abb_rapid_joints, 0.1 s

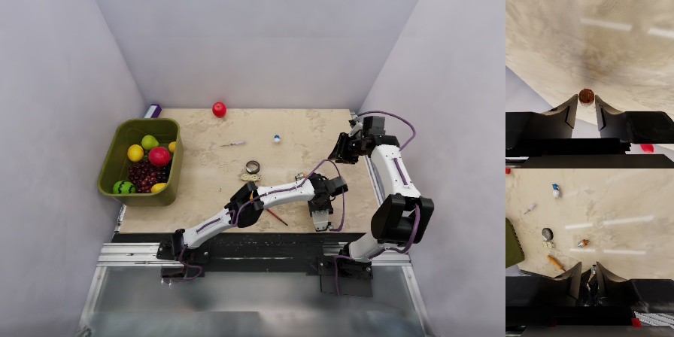R joints -2 93 82 -48 -21 10, 377 -251 185, 48 34 -81, 0 -92 -39, 33. L joints -67 149 137 -61 -1 103, 259 -215 45, 13 -27 -95, -15 95 -29, 31. Camera -163 31 953, 51 4 -86, 9 -100 1
T_ROB_R: MoveAbsJ [-2.1,93.1,81.7,-47.9,-21.1,9.5], vmax, fine, tool0;
T_ROB_R: g_MoveTo 32.8;
T_ROB_L: MoveAbsJ [-67.1,148.6,137.3,-61.0,-1.4,103.2], vmax, fine, tool0;
T_ROB_L: g_MoveTo 31.5;

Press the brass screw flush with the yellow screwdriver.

T_ROB_R: g_MoveTo 33.2;
T_ROB_L: MoveAbsJ [-67.1,150.2,136.1,-59.2,-4.3,103.9], vmax, fine, tool0;
T_ROB_L: g_MoveTo 0.0;
